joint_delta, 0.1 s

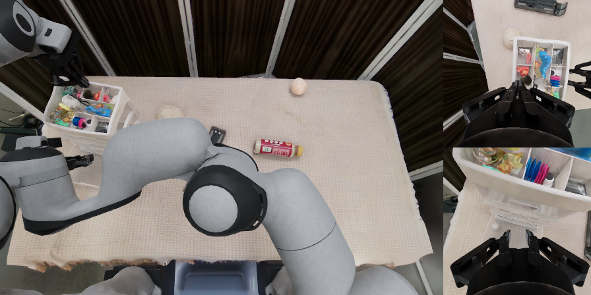R joints 29 68 64 -74 -89 98 52, 391 410 127, 49 -9 -87, 2 -99 11, 36. L joints 3 13 13 -108 -12 118 77, 588 379 255, 1 -13 -99, -98 19 -3, 1. Camera 141 -28 843, 37 -1 -93, -2 -100 0

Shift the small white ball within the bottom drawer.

R567546500611509499248500 L502515498481496515513499
